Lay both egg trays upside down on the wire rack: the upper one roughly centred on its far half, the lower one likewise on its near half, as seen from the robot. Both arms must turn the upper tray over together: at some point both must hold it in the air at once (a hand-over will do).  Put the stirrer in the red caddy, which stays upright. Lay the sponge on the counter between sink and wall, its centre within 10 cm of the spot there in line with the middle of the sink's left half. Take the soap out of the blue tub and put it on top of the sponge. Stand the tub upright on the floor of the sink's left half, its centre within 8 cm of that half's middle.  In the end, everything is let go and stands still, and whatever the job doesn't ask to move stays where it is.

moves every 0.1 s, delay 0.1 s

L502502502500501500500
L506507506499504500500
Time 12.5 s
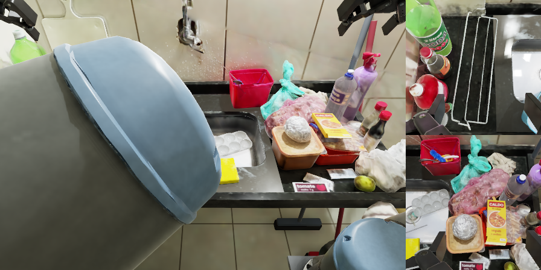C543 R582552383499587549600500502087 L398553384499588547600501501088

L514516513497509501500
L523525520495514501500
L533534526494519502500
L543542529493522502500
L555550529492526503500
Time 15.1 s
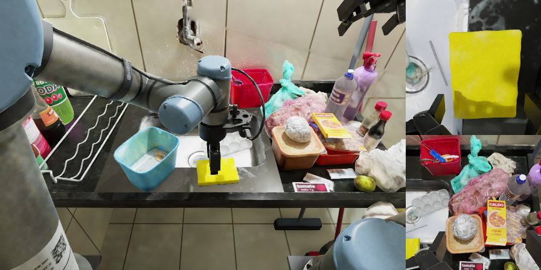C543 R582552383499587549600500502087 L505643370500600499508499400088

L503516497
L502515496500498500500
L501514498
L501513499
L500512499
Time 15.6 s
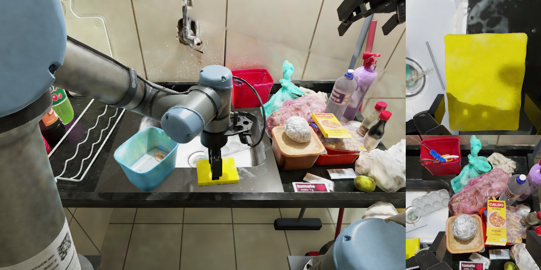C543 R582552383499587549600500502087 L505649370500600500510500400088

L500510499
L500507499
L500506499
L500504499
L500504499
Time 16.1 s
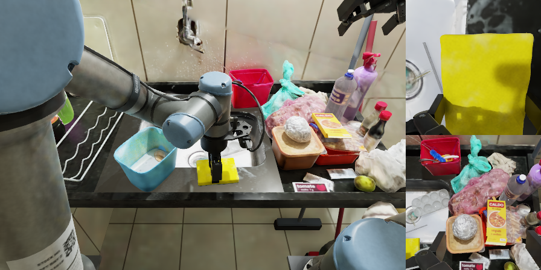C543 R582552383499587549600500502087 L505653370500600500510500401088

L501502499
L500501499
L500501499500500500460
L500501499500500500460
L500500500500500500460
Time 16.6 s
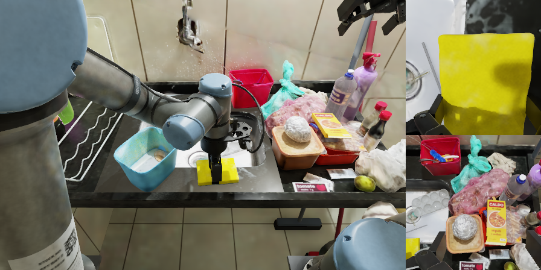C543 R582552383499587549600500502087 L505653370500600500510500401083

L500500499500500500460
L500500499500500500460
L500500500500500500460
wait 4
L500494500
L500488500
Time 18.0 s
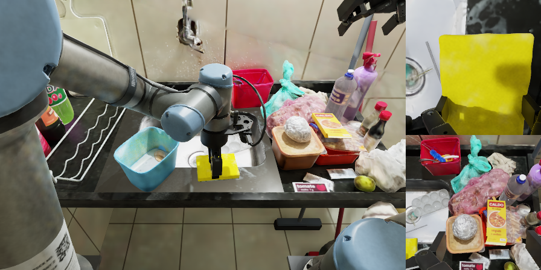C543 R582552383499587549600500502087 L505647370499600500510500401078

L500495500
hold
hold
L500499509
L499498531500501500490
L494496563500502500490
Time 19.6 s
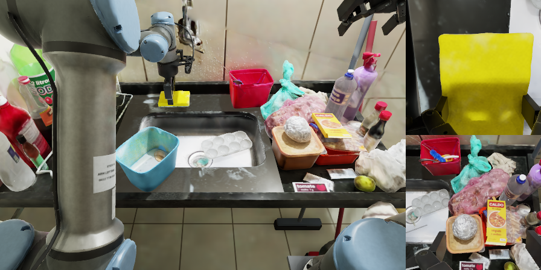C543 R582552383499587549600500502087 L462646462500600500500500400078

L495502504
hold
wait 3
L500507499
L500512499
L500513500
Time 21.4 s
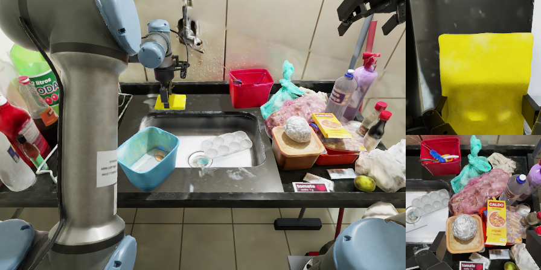C543 R582552383499587549600500502087 L460653463500600500499500400078

L500500500500500500510
L500500500500500500507
L500494500
L500488500
L500483500
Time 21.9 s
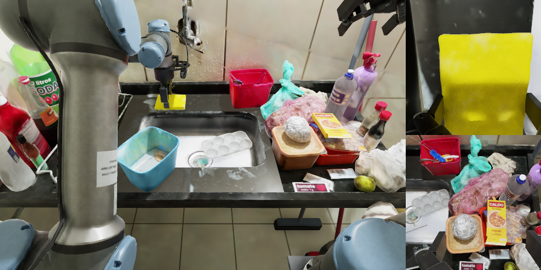C543 R582552383499587549600500502087 L460652463500600500499500400088

L500482501
L500482501
L500482501
L500487500
L500493500
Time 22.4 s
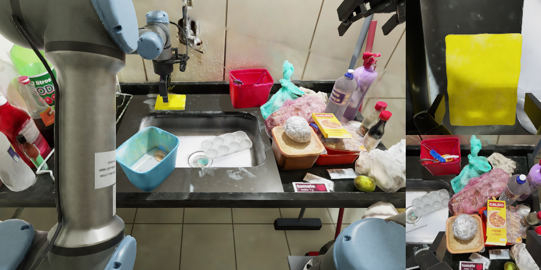C543 R582552383499587549600500502087 L460645463500600500499500400088

L500498500
hold
hold
L500498498500497500500
L500493491501491499500
L500488480502482497500
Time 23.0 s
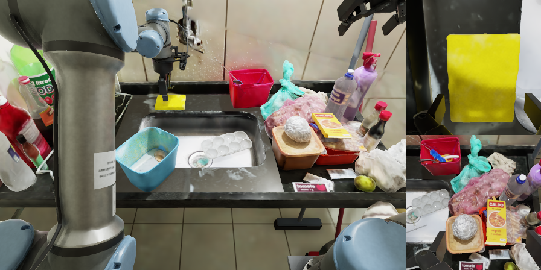C543 R582552383499587549600500502087 L460643462500600500503500400088

L500483471503475495500
L501482465503470494500
L501482463503469494500
L501485464502471495500
L501488470502476495500
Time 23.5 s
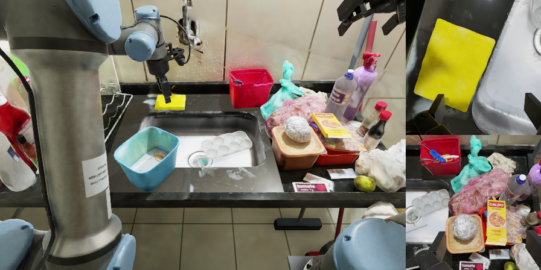C543 R582552383499587549600500502087 L461636447507600506545502410088

L501493480501484497500
L500496491501493498500
hold
hold
hold
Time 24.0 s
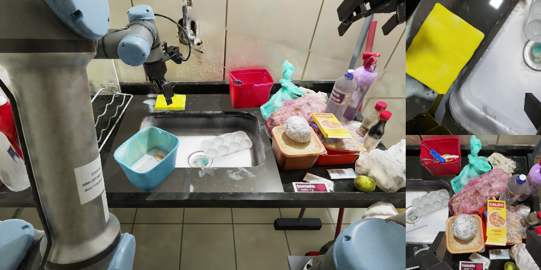C543 R582552383499587549600500502087 L461634442509599508556502417088

hold
L500498497500498500500
L501492488500494500500
L501483474501489499500
L501475459502484498500
L500470447502480497500
L501469437502476497500
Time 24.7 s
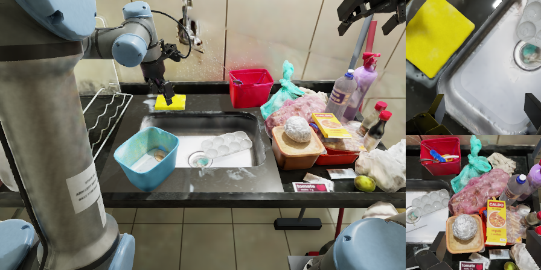C543 R582552383499587549600500502087 L461626430509599511570502429088

L501472430503473496500
L500477425503472496500
L499484424503471495500
L499490425502472494500
L498497430503474494500
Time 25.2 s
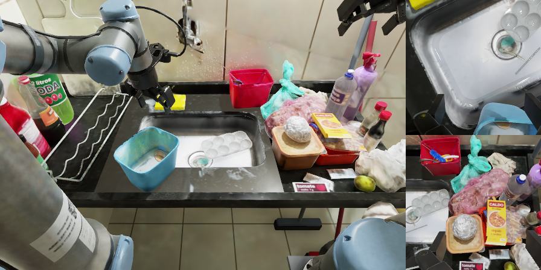C543 R582552383499587549600500502087 L462617396509598519594498465088

L498502438503477494500
L498506449502481495500
L499507461501485496500
L500505477500491498500
L500503489500496499500
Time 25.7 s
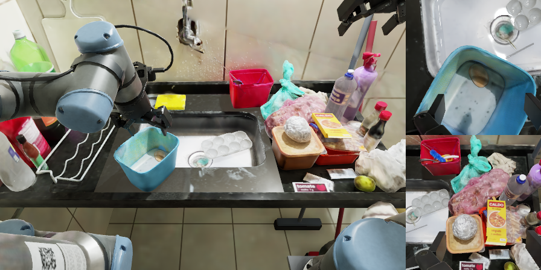C543 R582552383499587549600500502087 L461619375510596525599491493088

L500500498
hold
hold
hold
L500506500502497498461
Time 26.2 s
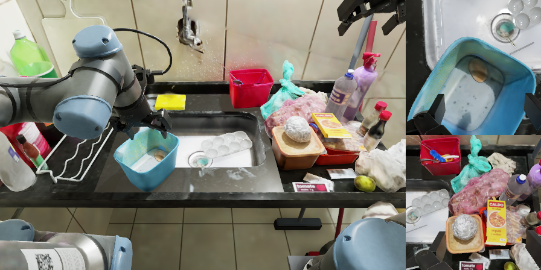C543 R582552383499587549600500502087 L461619374510596525599491494088

L500512501504495496461
L499516500505494495462
L499515501504494495478
L499516500504494495492
L499515501504494496500
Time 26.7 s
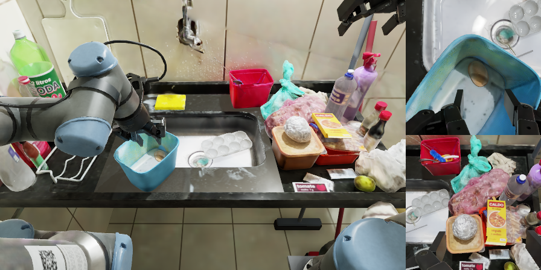C543 R582552383499587549600500502087 L461624374514594531599486500049

L500515502503497498500
L501515503
L502517504
L501512502
L501511502
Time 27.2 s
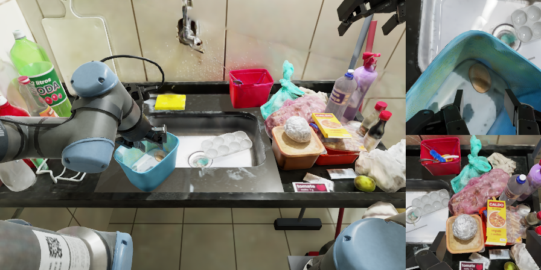C543 R582552383499587549600500502087 L461631376515593535598483503049

L501512502
L502517504
L501512503
L501511503
L501512503
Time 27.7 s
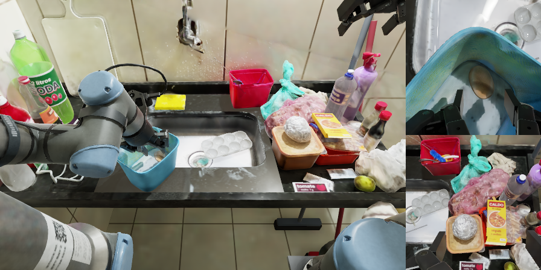C543 R582552383499587549600500502087 L462636377515593535598483503049

L502517503
L501512502
L501511502
L501512503
L502517504
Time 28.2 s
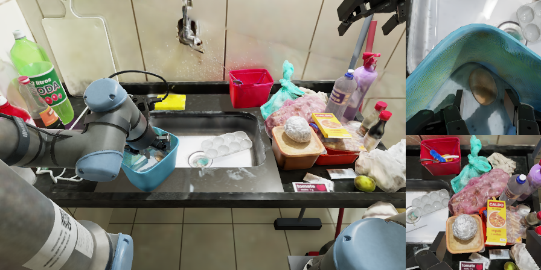C543 R582552383499587549600500502087 L463642379515593535598483503049

L501511502
L501510502
L501509502
L501511502
L501510501
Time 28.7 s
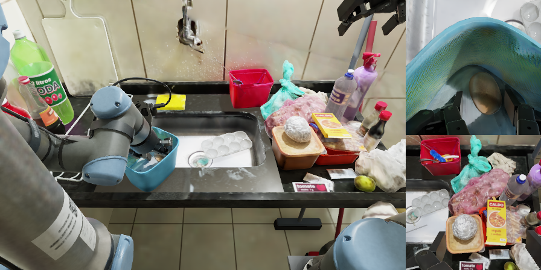C543 R582552383499587549600500502087 L463647380515593535598483503049

L500508501
L501507501
L500504501
L500503500
hold
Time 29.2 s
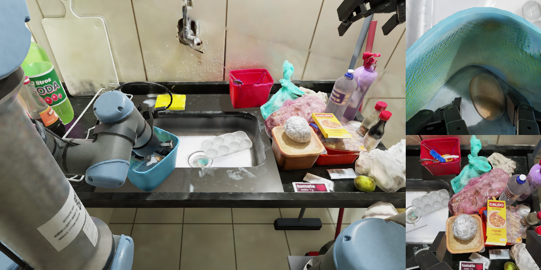C543 R582552383499587549600500502087 L463649381515593535598483503049

hold
L500500500500500500460
L500500500500500500460
L500500500500500500460
L500500500500500500464
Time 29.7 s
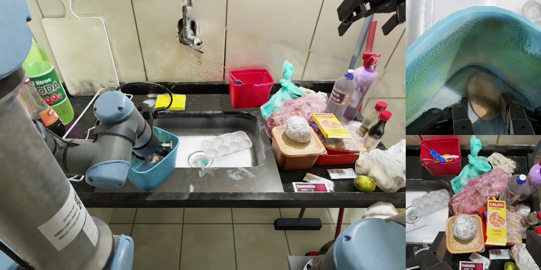C543 R582552383499587549600500502087 L463649381515593535598483503036

L500500500500500500464
L500500500500500500464
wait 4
L499495498
L498489497
L498484496
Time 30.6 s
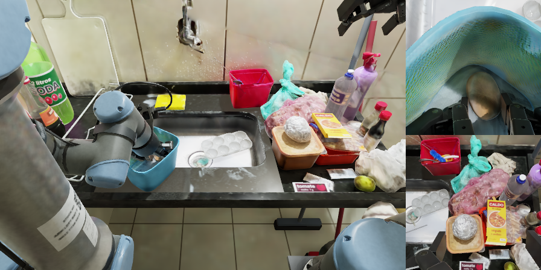C543 R582552383499587549600500502087 L463648380515593535598483503036

L499486497
L499485497
L498485497
L498483496
L499486497
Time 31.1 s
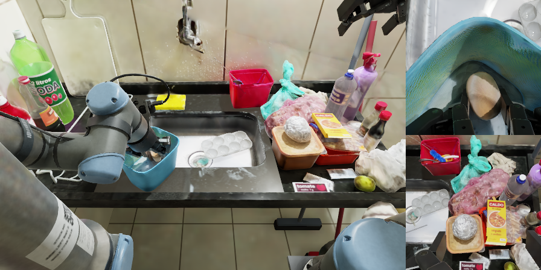C543 R582552383499587549600500502087 L462641378515593535598483503036

L499485497
L499485497
L498483497
L499486497
L498485497
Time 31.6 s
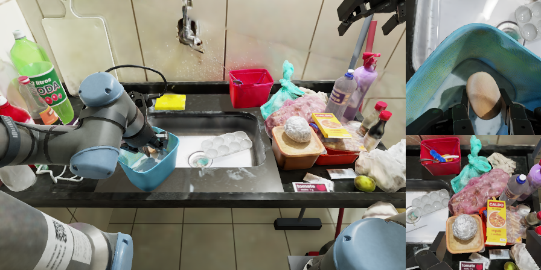C543 R582552383499587549600500502087 L462635376515593535598483503036

L499485497
L498483497
L499485497
L498485497
L499485497
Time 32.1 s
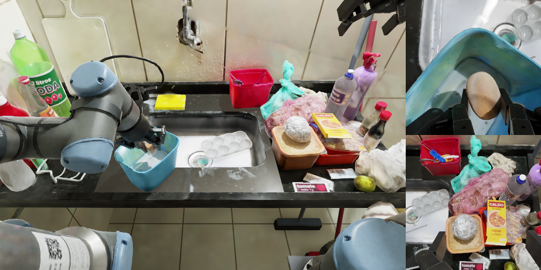C543 R582552383499587549600500502087 L461629375515593535598483503035

L498483497
L499485497
L498485497
L499485497
L498483496
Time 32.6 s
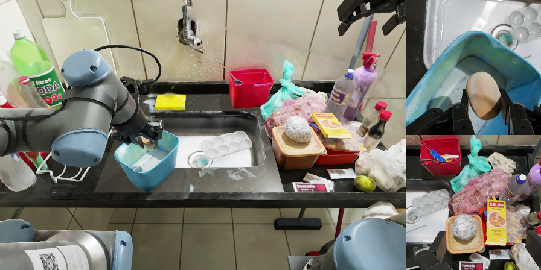C543 R582552383499587549600500502087 L460623373515593535598483503035

L499485497
L499491498
L500496500
hold
hold
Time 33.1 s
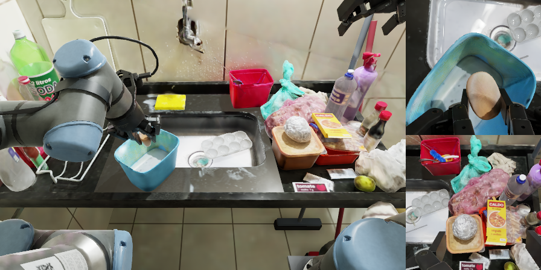C543 R582552383499587549600500502087 L460619372515593535598483503035

hold
L500498504
L501494515
L502490531
L503486549
L504487564
L505490578
L506497588
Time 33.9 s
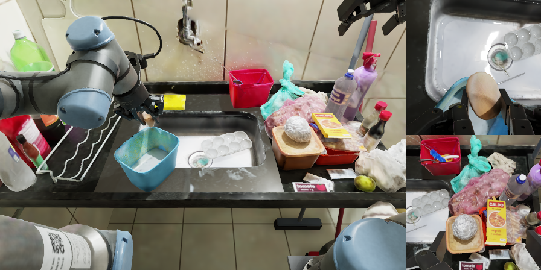C543 R582552383499587549600500502087 L461613395515593535598483503035

L507506594
L509517597
L510527596
L510535591
L509541583
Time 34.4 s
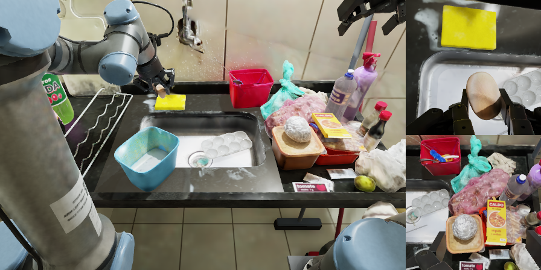C543 R582552383499587549600500502087 L464621437515593535598483503035

L509543572
L508541558
L506534542
L504523526
L502511512
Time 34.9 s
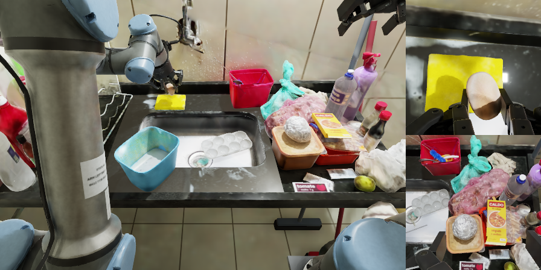C543 R582552383499587549600500502087 L467637462515593535598483503035

L501503503
hold
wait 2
L500506499
L500512499
L500513499
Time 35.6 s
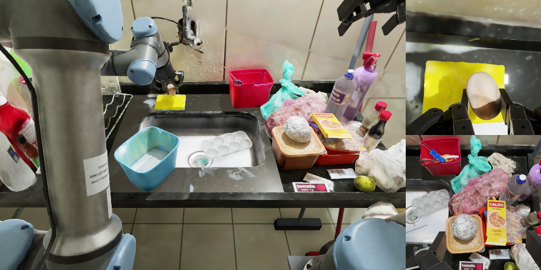C543 R582552383499587549600500502087 L467638463515593535598483503035

L500511500
L500509500
L499509499
L499507499
L499505499
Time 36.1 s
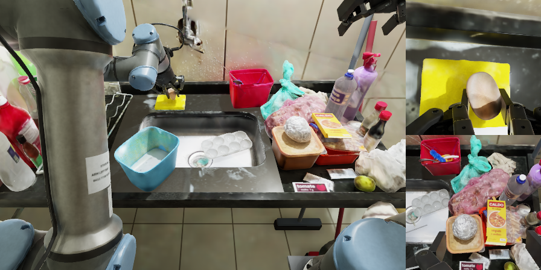C543 R582552383499587549600500502087 L467643463515593535598483503035

L500504500
L500502500
hold
L500501500500500500516
L500501500500500500516
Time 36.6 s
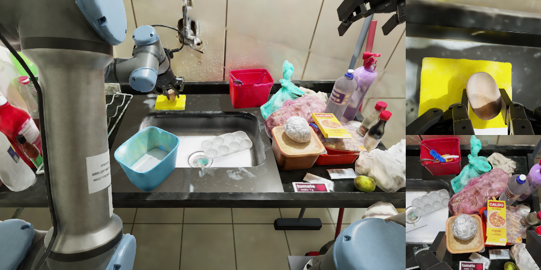C543 R582552383499587549600500502087 L467644463515593535598483503035

L500501500500500500516
L500500499499500500511
L499494498
L499488498
L498482498
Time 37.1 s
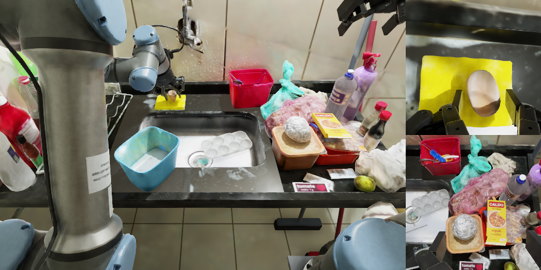C543 R582552383499587549600500502087 L467643462515593534598483504051

L498483498
L498483498
L499483497
L499482497
L499483498
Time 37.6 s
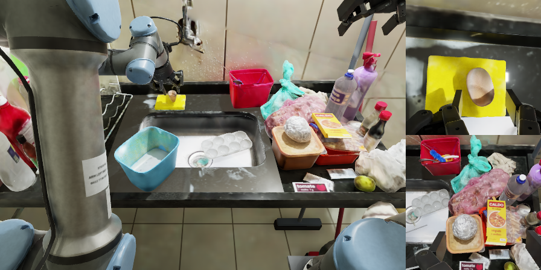C543 R582552383499587549600500502087 L466636461515593534598483504051

L499489500
L499494500
L500497501
L500498500
hold
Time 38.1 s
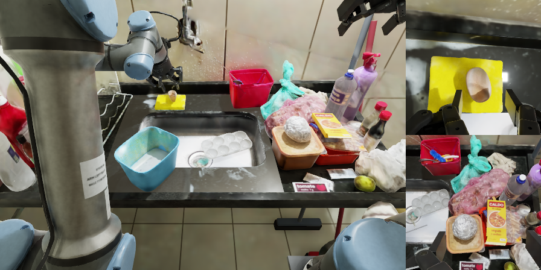C543 R582552383499587549600500502087 L466633461515593534598483503051

hold
L503496493500501500500
L510490473498505503500
L520481443496510507500
L526474412493516511500
L526470387492519514500
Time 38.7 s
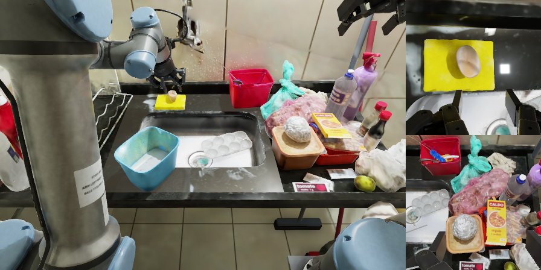C543 R582552383499587549600500502087 L472628444512595528599490494051

L520472371491523515500
L510477362491524516500
L499484363491525516500
L489491372492524516500
L483497391493522514500
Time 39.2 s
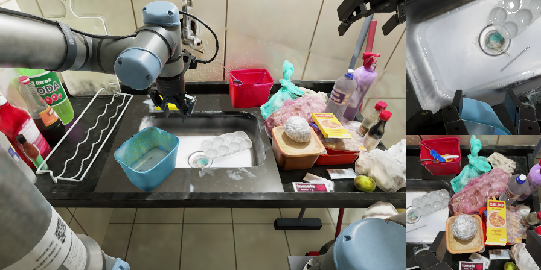C543 R582552383499587549600500502087 L477618390497599514592508462051

L482501417494517511500
L487501448496510507500
L494501477498505503500
L498501494
hold
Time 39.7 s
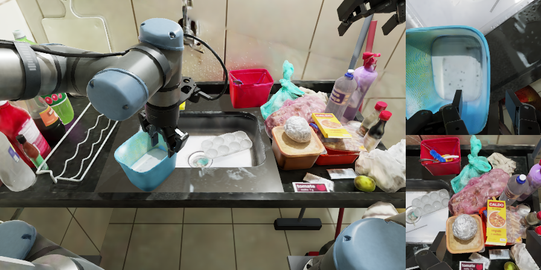C543 R582552383499587549600500502087 L471618362487599509581516443051

hold
hold
hold
L500506500500499500479
L500512501500499500479
L500516501500499500480
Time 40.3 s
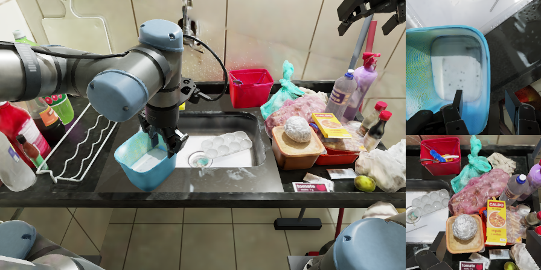C543 R582552383499587549600500502087 L471619362487599509581516444043

L500516501500500500495
L500516500
L500516500
L500514500
L500511500
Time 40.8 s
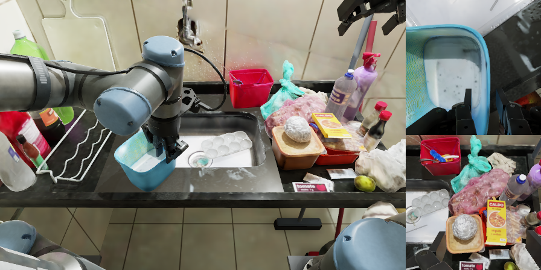C543 R582552383499587549600500502087 L471626362487599509581516444030

L500509499
L500507499
L500506500
L500504500
L500503500
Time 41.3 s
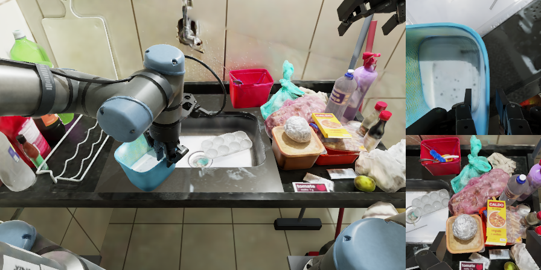C543 R582552383499587549600500502087 L471630362487599509581516444030

hold
hold
L500501500500500500470
L500501500500500500470
L500501500500500500471
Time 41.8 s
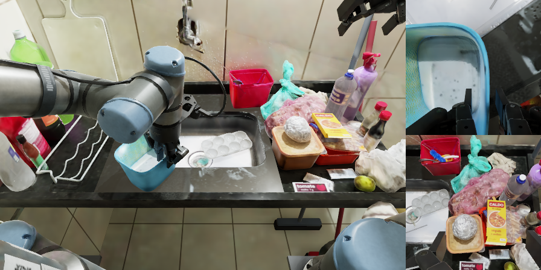C543 R582552383499587549600500502087 L471631362487599509581516444022

L500500500500500500486
L500500500500500500495
L500500500500500500495
L500500500500500500495
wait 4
L500494500
L500488500
L500483500
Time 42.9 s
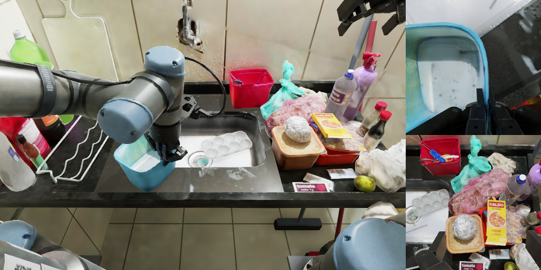C543 R582552383499587549600500502087 L471630362487599508581515444005

L500482501
L500482501
L500482502
L501488501
L501494501
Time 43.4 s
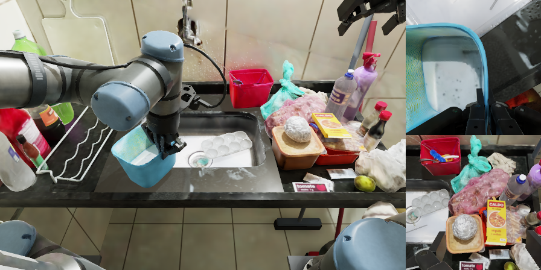C543 R582552383499587549600500502087 L471622362487599508581515444005

L501498501
L500498501
L500498501
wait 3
L503498511500498500495
L511493539500492500495
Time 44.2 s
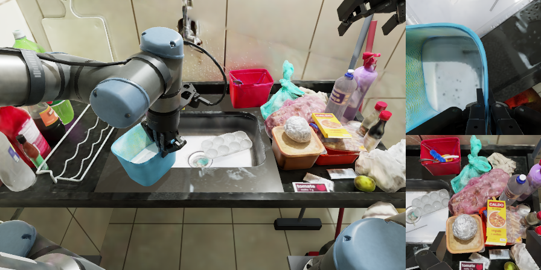C543 R582552383499587549600500502087 L471622362487599508581515444005

L519492577500485500495
L524497605500480500495
L522508613500478500495
L518516601500480500495
L510516570500486500495
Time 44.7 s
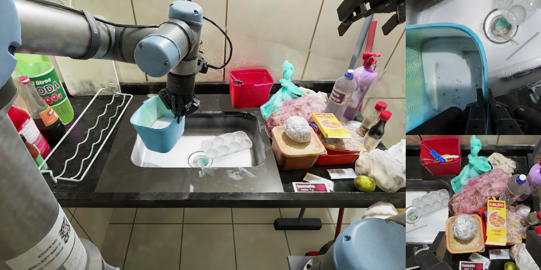C543 R582552383499587549600500502087 L480622404485599505594515469005

L504510532499494500495
L500503507
hold
hold
hold
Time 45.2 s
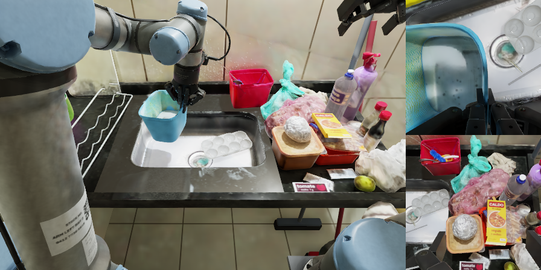C543 R582552383499587549600500502087 L481624412485599504595515474005

L501510501
L502533503
L502560504
L500577500
L499574496
L498554495
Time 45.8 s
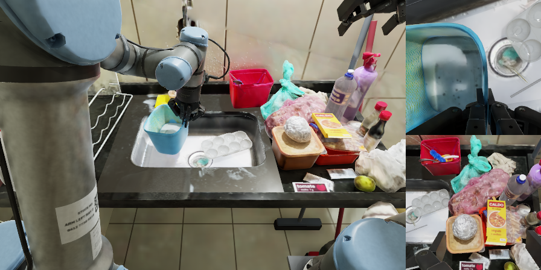C543 R582552383499587549600500502087 L481644413485599504595515474005

L499526497
L500507499
hold
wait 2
L500507499
L500513499
